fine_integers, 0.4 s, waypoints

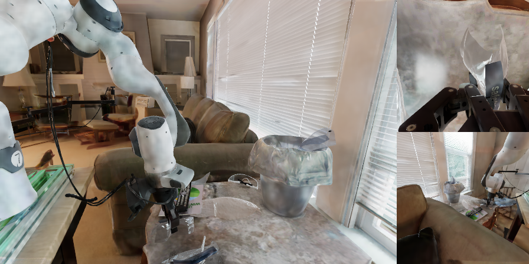R 393 40 44, 15 6 -99, -16 99 3, 29. Camera 326 -478 483, 26 93 -25, 96 -27 2
39326,3952,4432,-2368,29785,667,2924

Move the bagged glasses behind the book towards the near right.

40511,3513,3656,-2296,29577,607,4
